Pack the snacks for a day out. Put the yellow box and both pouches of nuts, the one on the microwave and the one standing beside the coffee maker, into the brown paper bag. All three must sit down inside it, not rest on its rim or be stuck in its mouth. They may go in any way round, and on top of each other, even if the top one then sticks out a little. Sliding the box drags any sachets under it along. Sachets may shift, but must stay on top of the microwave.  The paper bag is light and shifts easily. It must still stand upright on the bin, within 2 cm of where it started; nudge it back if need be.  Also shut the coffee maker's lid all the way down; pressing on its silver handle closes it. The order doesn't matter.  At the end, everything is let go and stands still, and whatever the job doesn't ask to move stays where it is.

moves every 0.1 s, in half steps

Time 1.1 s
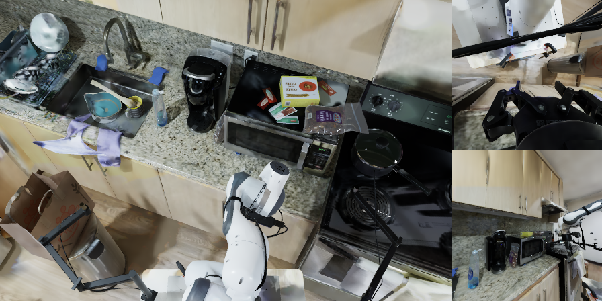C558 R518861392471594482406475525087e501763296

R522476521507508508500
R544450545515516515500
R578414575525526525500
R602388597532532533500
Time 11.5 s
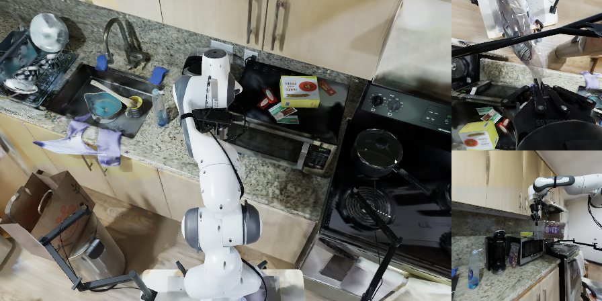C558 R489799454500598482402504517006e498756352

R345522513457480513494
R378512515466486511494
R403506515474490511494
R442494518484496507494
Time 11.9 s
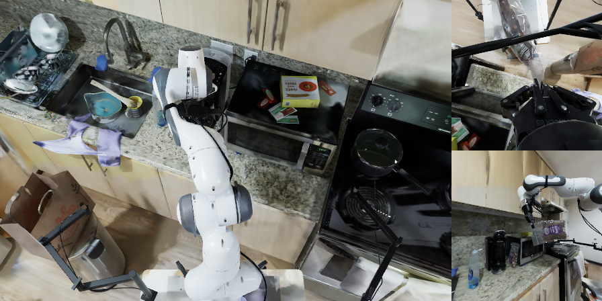C558 R471805453500593464400502507005e494761365

R470484518492500507494
R486478517497502505494
R491476516499504506495
R492478514500504504495
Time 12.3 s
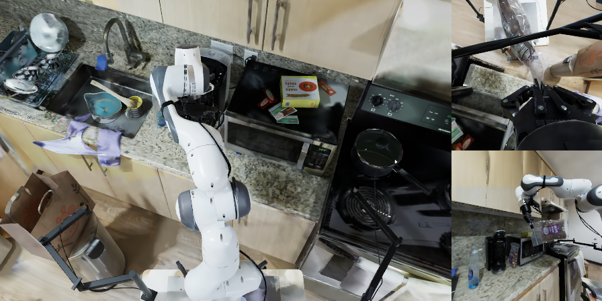C558 R469805454500593462400502505005e492763369

R492482514500504504495
R494486515500504504495
R497488514
R499488511
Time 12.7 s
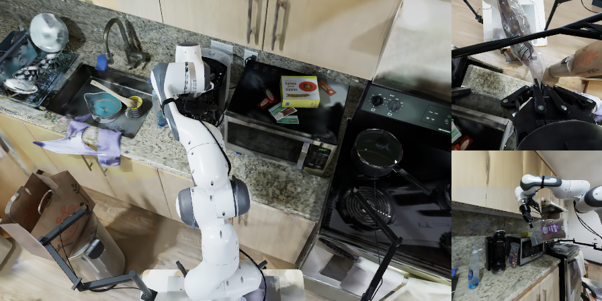C558 R468804455498592461400500506005e492764371

R499490506
R499492502
R498496499
hold
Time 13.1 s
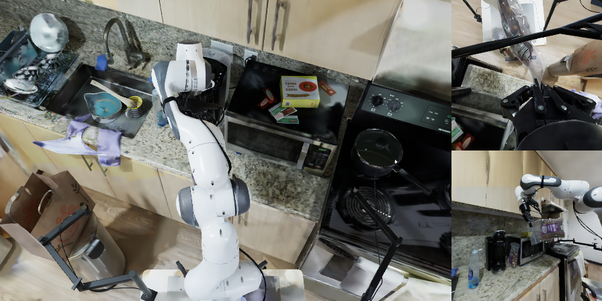C558 R468802456497592462400500507005e492765372

R499502497
R497502496
R499502497
R499502497
R500502496
R502502496
R502502496
R502502496
R502502496
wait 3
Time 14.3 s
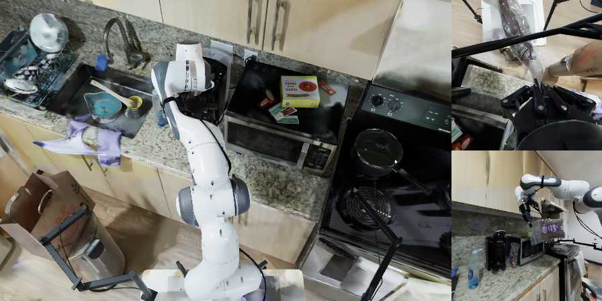C558 R468803455497592462400500507005e492764372

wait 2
R463498509508502498495
R424496522517504494495
R370498538528508490495
R331498551536508488495
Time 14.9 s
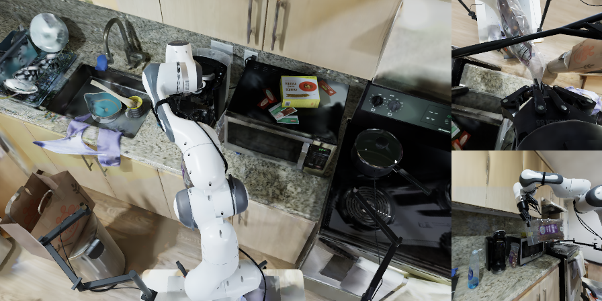C558 R457802457498595468400501510005e490764371

R312498556541510488495
R309496562545512488495
R310498567548514492495
R310500571549514495495
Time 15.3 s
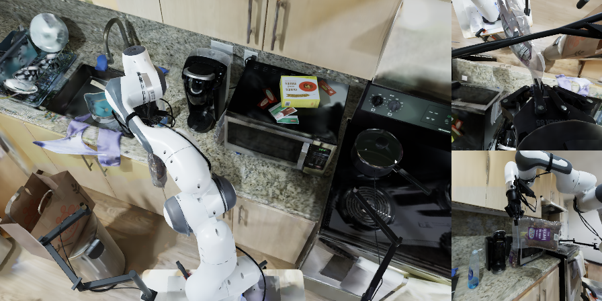C558 R428802461501599488401503517005e481765370

R309500569549514497495
R306500567551516498495
R300500561552516501495
R296498555554516505495
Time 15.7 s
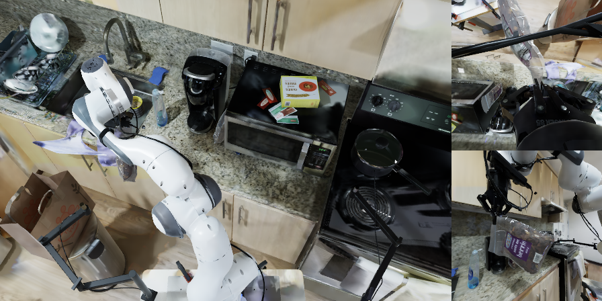C558 R400802466502599512403499525005e471769371

R293494544554516509495
R291490536555514512495
R293480516552514517495
R294474501553514520495
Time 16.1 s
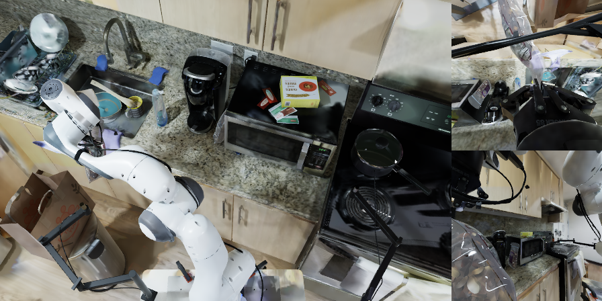C558 R370802466499594535406487532005e460774370

R300466482551512523495
R304460463549512527495
R311464444546510525495
R317470434544508524495
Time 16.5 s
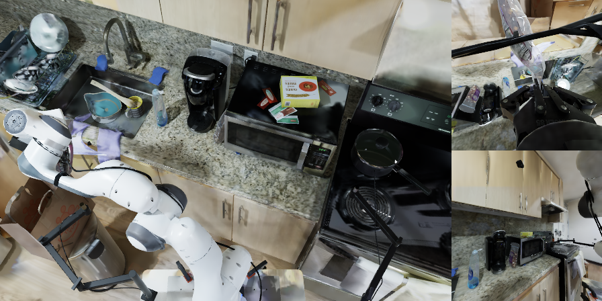C558 R344799456492584553411470535005e449780365

R333492426543504517495
R346510422542500511495
R367538422538498502495
R384556425534496496495e426576457
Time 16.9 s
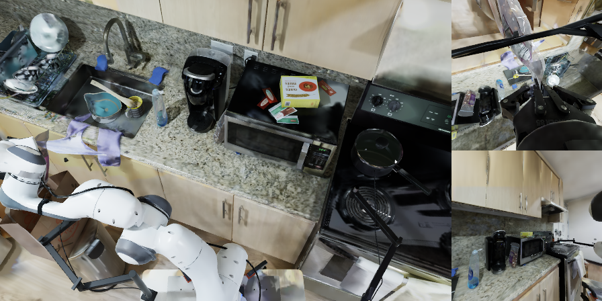C558 R324803441491575565414461532005e439786358

R402570430531496490495
R415578435530494487495
R428580440529494484495
R438578443528494483495
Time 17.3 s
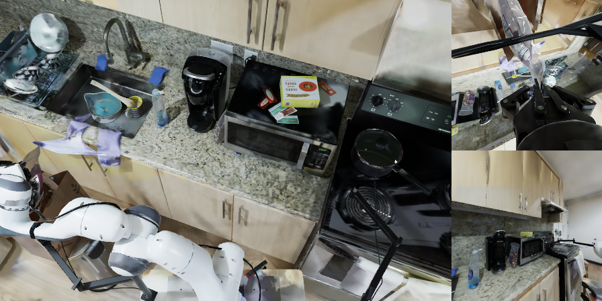C558 R314818430495569572411464528005e432794352

R447574446528494483495
R454572447528494481495
R459568450528494481495
R464566453528494481495
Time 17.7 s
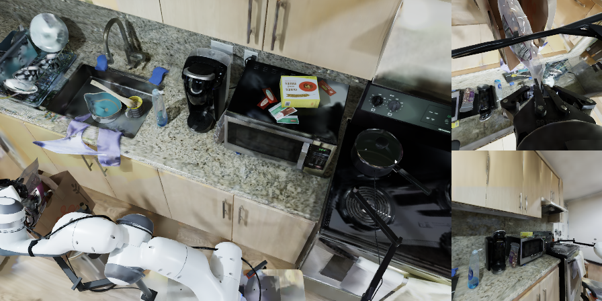C558 R309832421499563578408469524005e427800347

R468558459528494483495
R471550466528494486495
R477524480524494490495
R481502489517496494495
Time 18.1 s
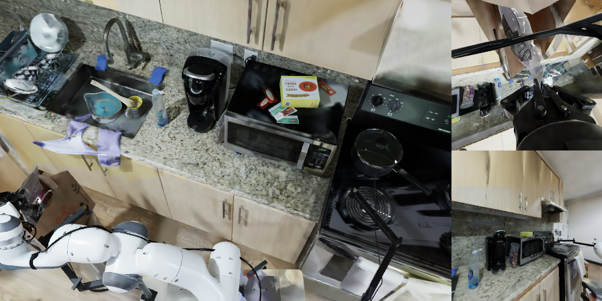C558 R306842416502557582406473521005e424806343

R486486497514496496495
R488476500511496497495
R487476499511494497495
R488480498511494497494
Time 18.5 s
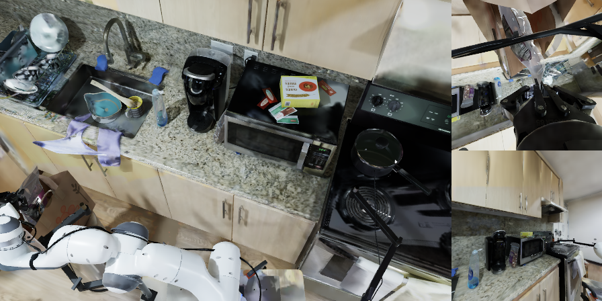C558 R306841416502555583406472521006e424806343

R489486496509494496494
R489492496507496495494e492518493
R492498498505496496494e493516496
R495502502
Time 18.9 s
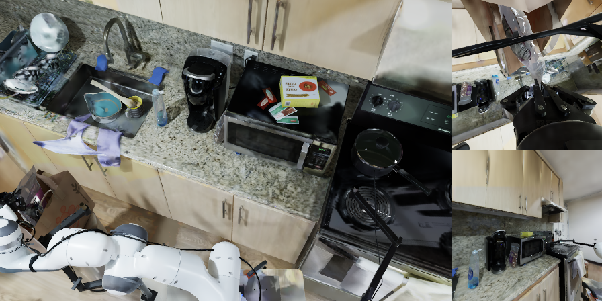C558 R305840415501552585406472518006e423808342

R498504504
R500500504
R501498503
hold
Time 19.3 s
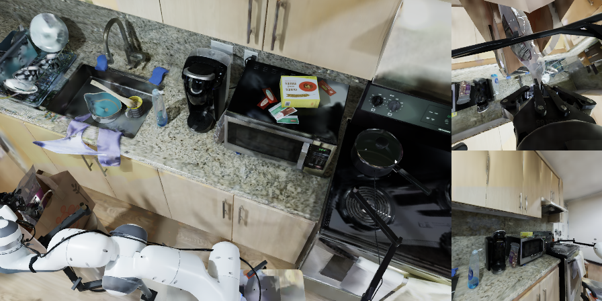C558 R304840416501552586405473517006e423809342

hold
hold
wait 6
R501528487502500496495
R497554476507500492495
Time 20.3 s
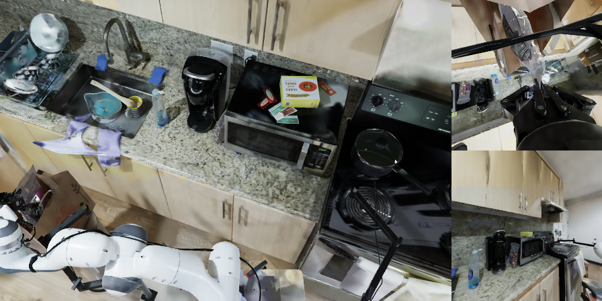C558 R304841416501552586405474517005e423809342

R496576470508498490495
R493586467510498490495
R496582477507500495495
R500570491503504499495
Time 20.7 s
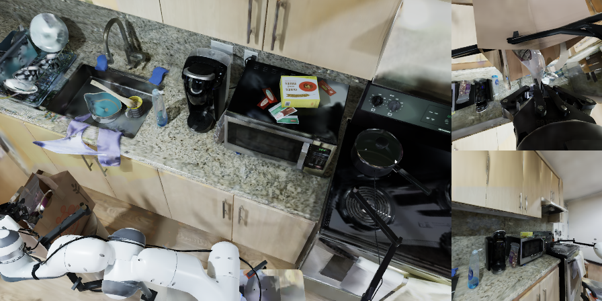C558 R303853411503551586403480515005e421813340

R496554507499504506495
R488542518497504514495
R482528520496502516495
R478520515496500516495
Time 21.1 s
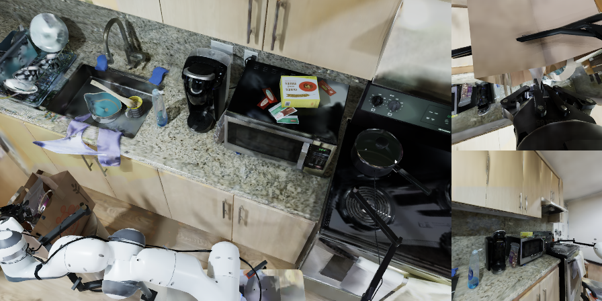C558 R304859413504551586404479517005e420816341

R477514508497498514514
R481510501496498511500
R481508497496498511515
R484510496497500510506
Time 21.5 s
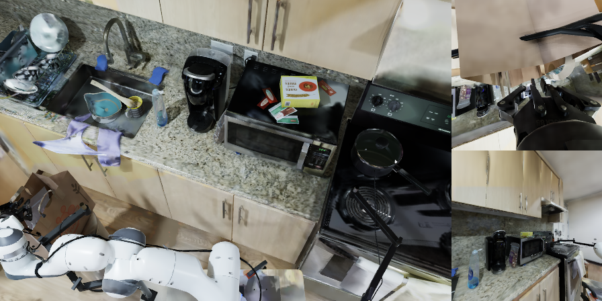C558 R303859414503551586404477517020e420817342

R486516497497500510500
R490520497496500507500
R501512489498500499500
R514496483502502492500
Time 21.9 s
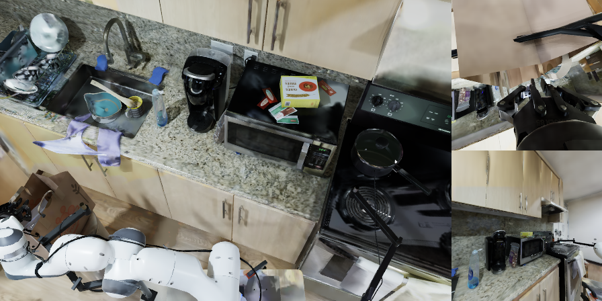C558 R302859414501551586405474516021e420817342

R515474481506500489500
R516456479508500489500
R518440485507502492500
R523428492503502495500
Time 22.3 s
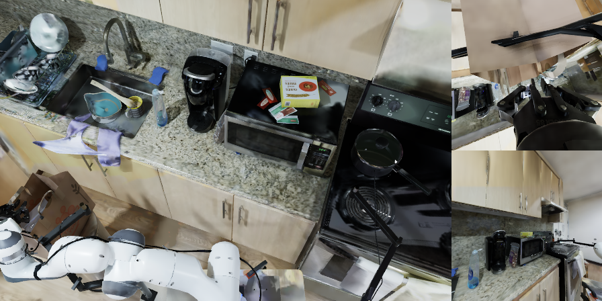C558 R301856412500551586405474516021e420816341

R525428500488504498500
R528434506474506502500e516448516
R533448511455508507500
R531456515443508512500
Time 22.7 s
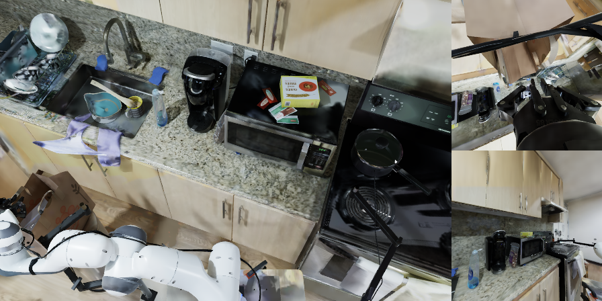C558 R302848413499561579407470522021e422811343

R532462517437506515500
R528466515435504519500
R526468512434504521500
R520468509435502523500
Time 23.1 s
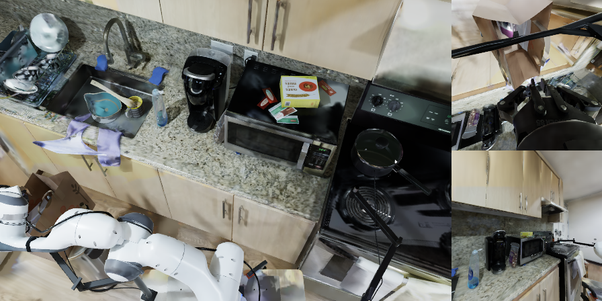C558 R305843418493582556413467537021e426805352

R517470507435500526500
R514470503435500526500
R515472501441498525500
R514474499445498522500
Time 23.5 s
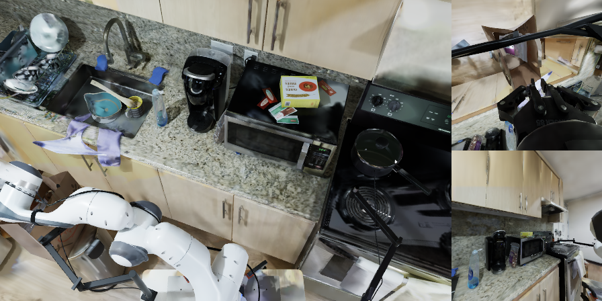C558 R307838421480594528420468550021e431801362

R511478492455496519500
R507484488465496515500
R504490480477494508500
R505496475487494502500
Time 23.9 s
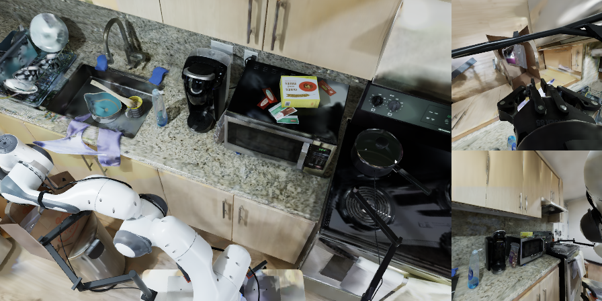C558 R308836424471595512423470556021e434800367

R503500474494494499500
R503502474497494496500
R505502478497494496500
R507502479497494496500
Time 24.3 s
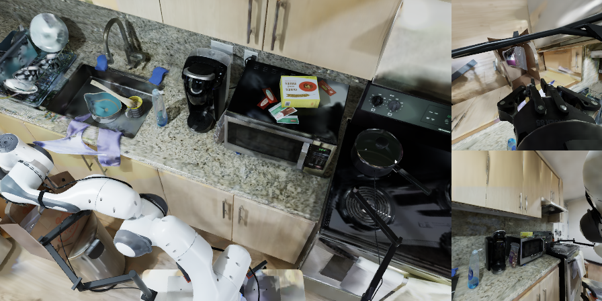C558 R307835422470595511423470556021e434800367

R508502482498494495500
R508502486500496496500
R509500491
R509500496
